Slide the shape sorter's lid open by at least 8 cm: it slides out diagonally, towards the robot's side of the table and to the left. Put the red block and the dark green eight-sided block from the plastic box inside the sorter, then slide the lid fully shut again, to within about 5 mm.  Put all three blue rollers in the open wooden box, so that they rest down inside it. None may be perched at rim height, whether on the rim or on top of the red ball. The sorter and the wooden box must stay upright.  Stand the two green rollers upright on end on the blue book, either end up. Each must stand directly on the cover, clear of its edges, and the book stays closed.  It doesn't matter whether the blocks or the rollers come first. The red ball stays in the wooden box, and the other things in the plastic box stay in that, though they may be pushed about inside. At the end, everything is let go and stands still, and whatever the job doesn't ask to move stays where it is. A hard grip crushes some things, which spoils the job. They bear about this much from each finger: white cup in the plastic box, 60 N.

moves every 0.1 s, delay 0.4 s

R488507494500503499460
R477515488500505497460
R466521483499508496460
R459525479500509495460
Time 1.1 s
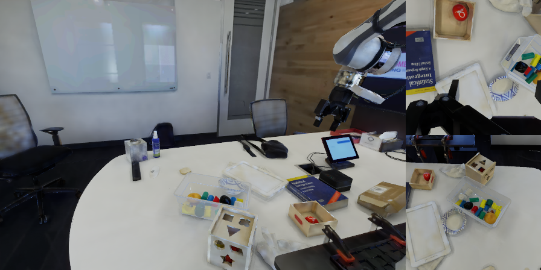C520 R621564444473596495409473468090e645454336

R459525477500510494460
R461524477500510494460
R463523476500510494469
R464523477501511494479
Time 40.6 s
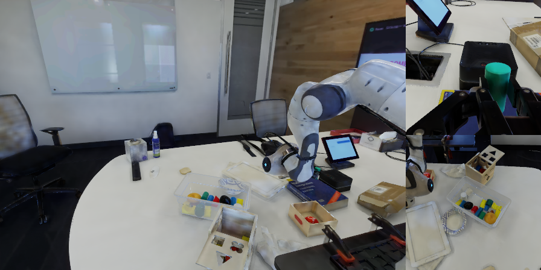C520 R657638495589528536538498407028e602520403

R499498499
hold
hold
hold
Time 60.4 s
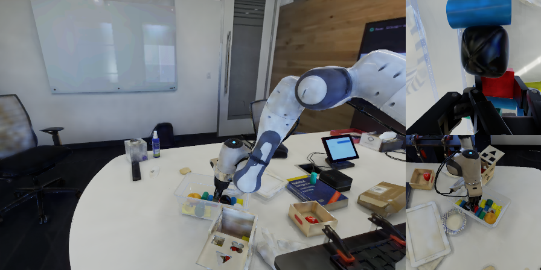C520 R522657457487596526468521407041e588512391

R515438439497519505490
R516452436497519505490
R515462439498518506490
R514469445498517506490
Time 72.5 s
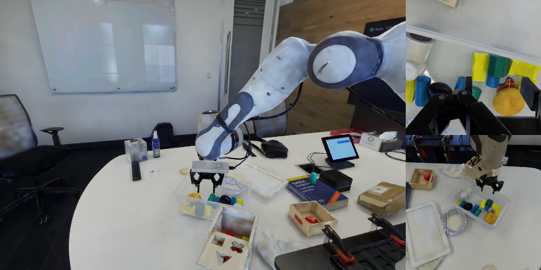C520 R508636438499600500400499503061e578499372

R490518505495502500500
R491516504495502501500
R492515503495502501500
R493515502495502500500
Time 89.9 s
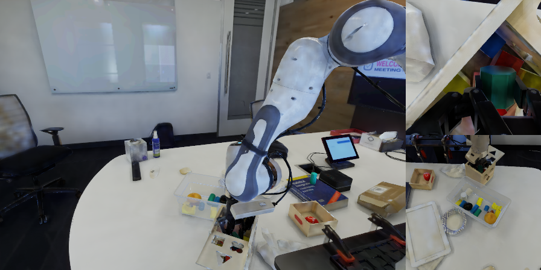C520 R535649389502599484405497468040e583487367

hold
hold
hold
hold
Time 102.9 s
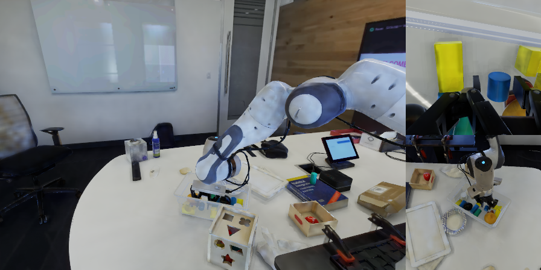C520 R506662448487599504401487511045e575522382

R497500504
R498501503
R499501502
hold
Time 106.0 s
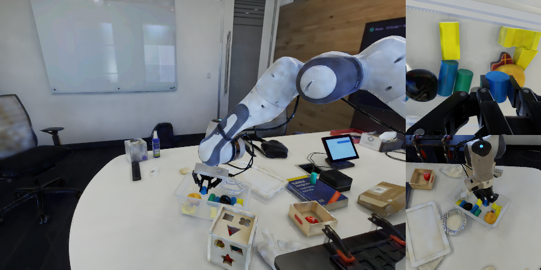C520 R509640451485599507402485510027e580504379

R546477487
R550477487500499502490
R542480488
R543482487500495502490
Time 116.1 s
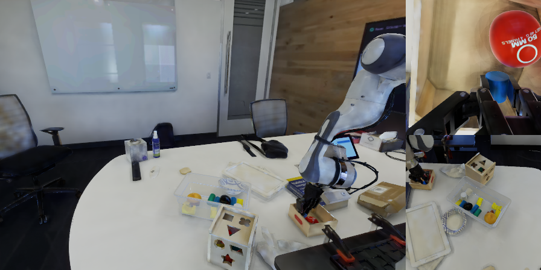C520 R617661438486599504409488460027e643496404

hold
hold
hold
hold
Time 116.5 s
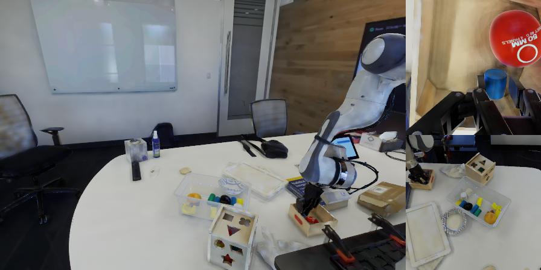C520 R617661438486599504409488460034e643496403

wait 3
R500492499
R501484497
R498464496
R495446496499501500500
R477440498498507499500
R461440500497512498500
R452451500497514497500
R449462499498514497500
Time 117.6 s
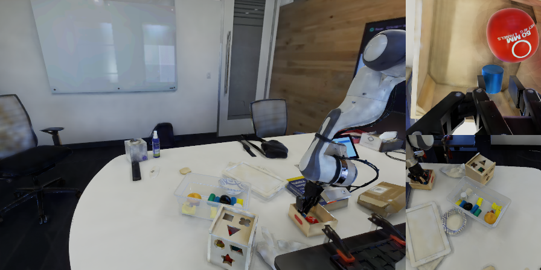C520 R616656438486599505409489460034e640491400

R454470500498513497500
R474482500498509497500
R477487503498510497500
R474489507498511497500
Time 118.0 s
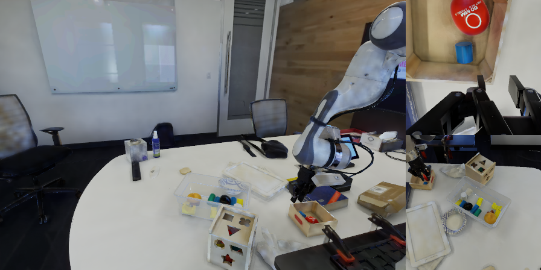C520 R603640439487599505405489471034e631479391

R466489509497512497500
R470492509498509498500
R466494510498509498466
R465496511498510498466
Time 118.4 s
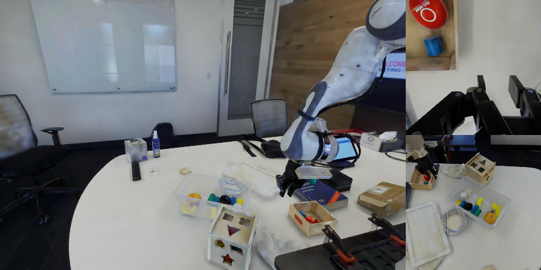C520 R593635438490599505402491481034e620475383

R460498513498512497468
R469500512498509498478
R466503512498509497488
R465507513498510497500
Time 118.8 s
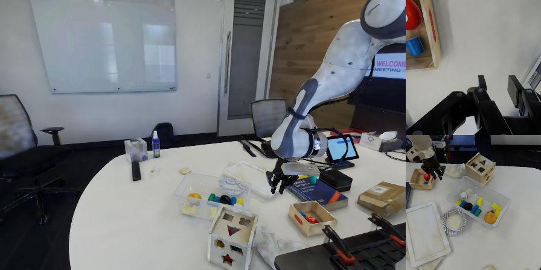C520 R582632439492600505401492491022e612474379

R460509515498511496500
R468510514499508497500
R466511515499508496500
R465512516499509496500
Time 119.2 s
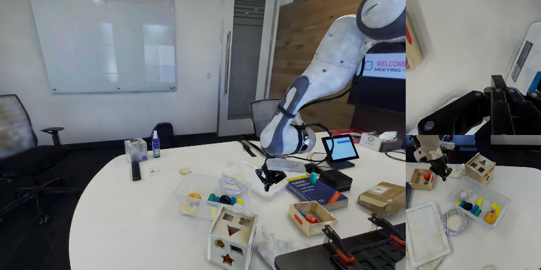C520 R571629439493600504400493502000e606474375

R460511517498511495500
R469510516499508496500
R467512516499508495500
R465514517499509495500
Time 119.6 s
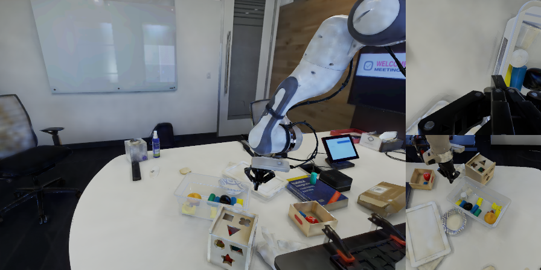C520 R560629440494600503401494512000e599477373

R460515518499510495500
R469515517500507495500
R468518517500505495500
R466522517500503495500
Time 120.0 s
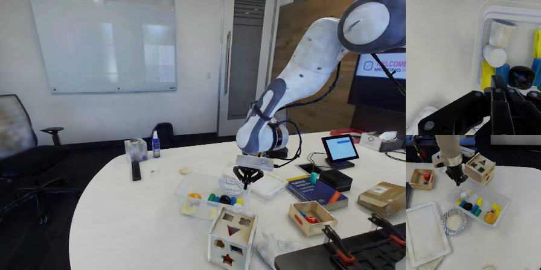C520 R549630441496600502403495522000e593481372

R461523518500503495500
R470521516501502496500
R469524516501500496500
R468528516501499496500
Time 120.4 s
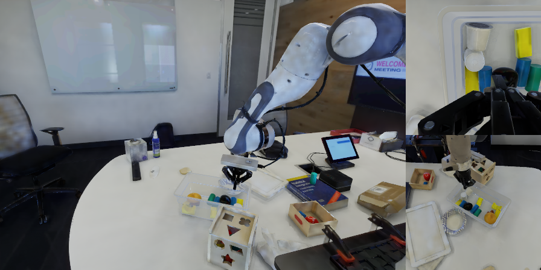C520 R538631443497600501404497529000e587486371

R465529517501499496500
R471527515501499496500
R474527514501499496500
R478525513501499496500
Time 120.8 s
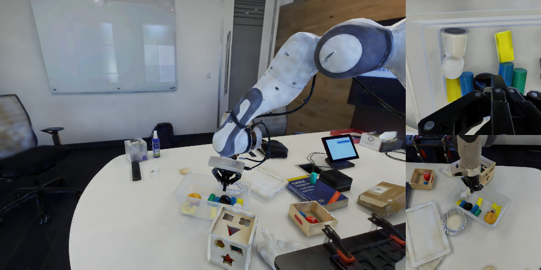C520 R527635444497600501405497531000e582493372

R480523513501499496500
R483521512501499496500
R486520511501498496500
R489518510501498496500
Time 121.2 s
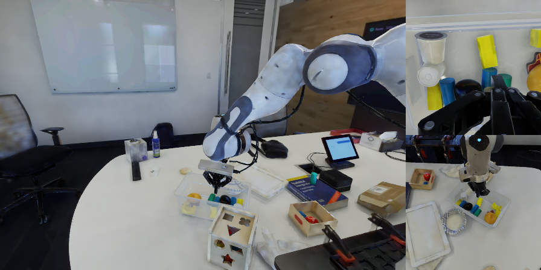C520 R518640445497600501405497532000e577500373

R491517509501498496500
R493516508501499497500
R493516508501499497500
R494516507500499497500
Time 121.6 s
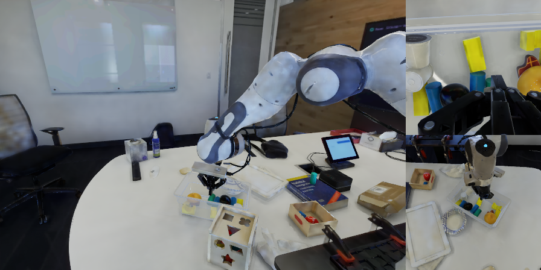C520 R513642447498600501405497532000e575505374

R496515506500498496500
R498514506500498496500
R500512506501498497500
R501511505501499497500
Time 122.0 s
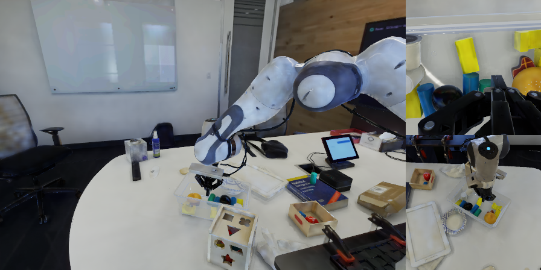C520 R511644447498600501405497532000e574508374

R502511505501499497500
R502511505501499497500
R502510505501499497500
R502507504
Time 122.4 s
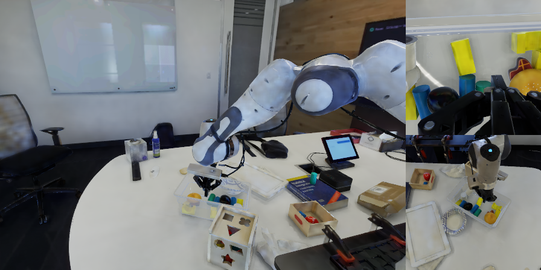C520 R510645448498600501405498532000e574510374

R502504504
R501500502
R500498500
R500497499
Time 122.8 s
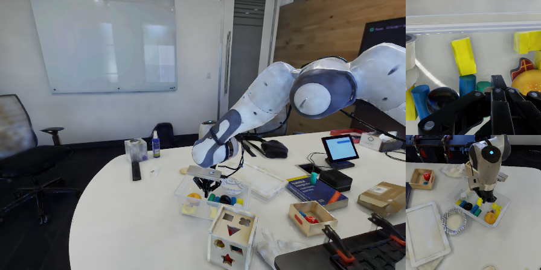C520 R510647448500600502405499531000e573512375

R500498498
R501498498
R501499498
R502499498
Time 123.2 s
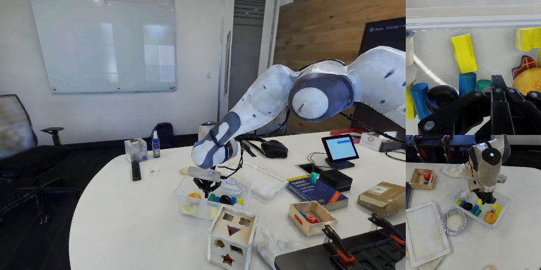C520 R510648449500600502405500531000e573513375

R502499499
R502499499
R502499499
R501499498
R501499498
R501499498
R501499498
R501499498
R501499498
R501498499
R500498499
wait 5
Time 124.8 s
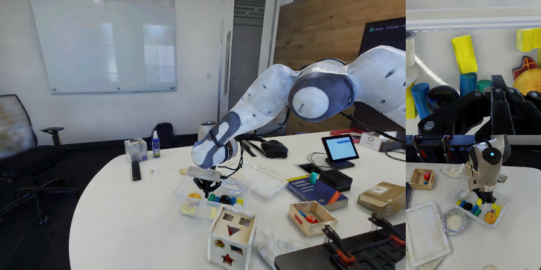C520 R510647449501600502405500531000e573513375

hold
R499514500502499499500
R498527500504498498500
R498536501504498499500
R498541504504499499500
R498540507503499500500
R496536510503500500500
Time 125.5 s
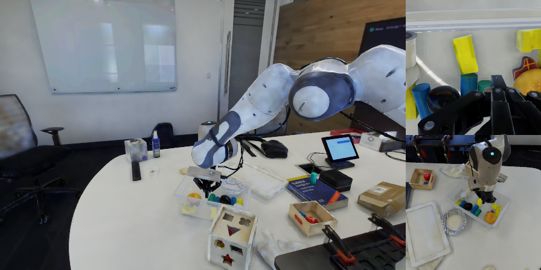C520 R511648448501600502405501530000e572514374

R493531511
R492527511
R491521511502500502500
R491515511
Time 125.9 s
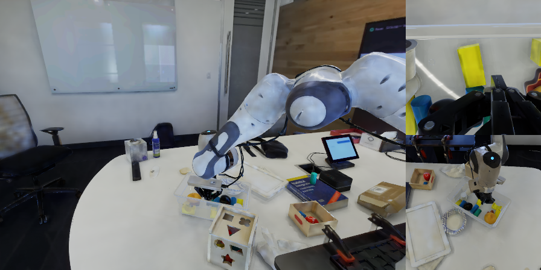C520 R513657446504600503404502529000e571518374

R498511509
R504509507
R511508504502500502540
R516508500501500502540
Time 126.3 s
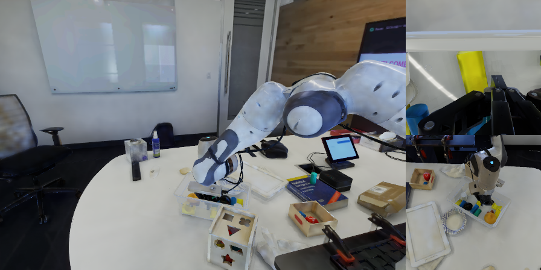C520 R513662446504600504404503529000e570522374

R519506497501499502540
R518503495500499502532
R514500495499498502523
R508498496499498502514
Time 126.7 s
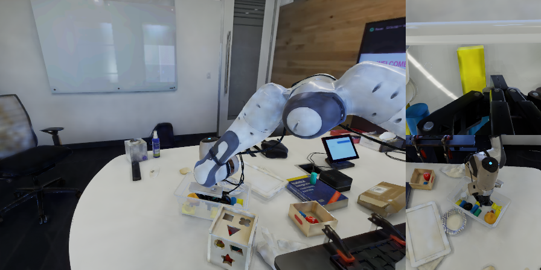C520 R515664447504600505405502530012e570522375

R503498497499498503505
R498498502499499503500
R496498505499499503500
R495499508499498503500
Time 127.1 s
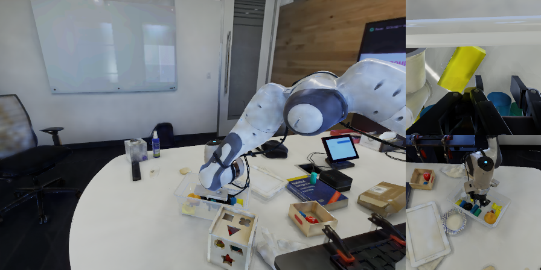C520 R520665446505600506405503531044e571521375

R495500507499498503500
R496501509499498503500
R496502510499498503500
R496503511499498503500
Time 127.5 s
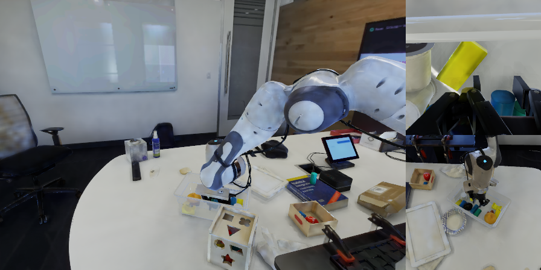C520 R521664447505600506405502531044e571519375

R495503510499498503500
R494503508499498503500
R493504506499498503500
R492504505499498502500
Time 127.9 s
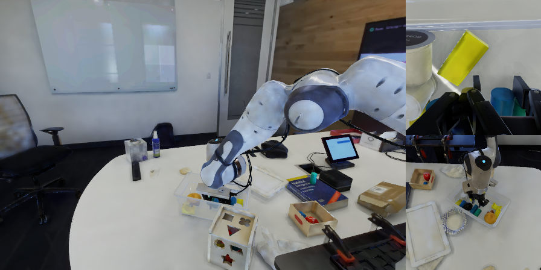C520 R522663448504600506405502531044e572519375

R492504504499498502500
R492504504499498502500
R493505504498499502500
R495505503
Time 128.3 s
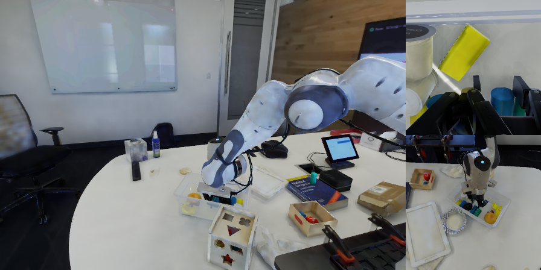C520 R522663449504600506405502531044e572519376

R498506503
R499505501
R499503499
R499501498
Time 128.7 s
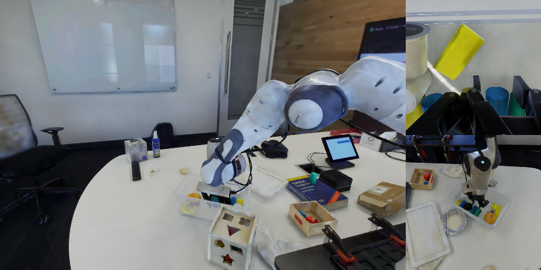C520 R520663450502600505404501530044e572520377

hold
R500498499
R501498500
R501498500
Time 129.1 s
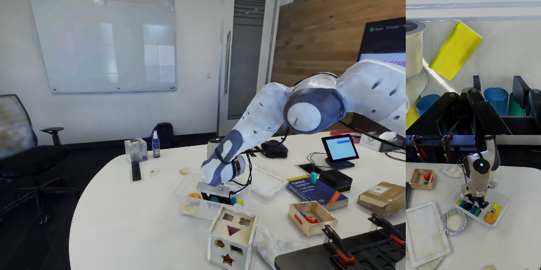C520 R520665450502600505404501530044e573521378

R502498500
R502498500
R502498500
R502498500
R502498500
R502498500
R502498500
R501498499
R501499499
R501499499
R501499499
R501499499
hold
R502499501
R504499503
R504499503
R503499502
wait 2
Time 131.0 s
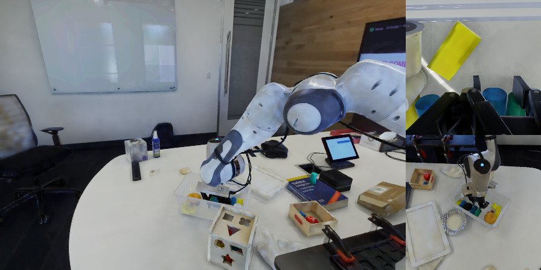C520 R520664451502600505404501529044e572522378

R501500500500500501460
R501500500500500501460
R500500500500500501460
R499500500500499501468
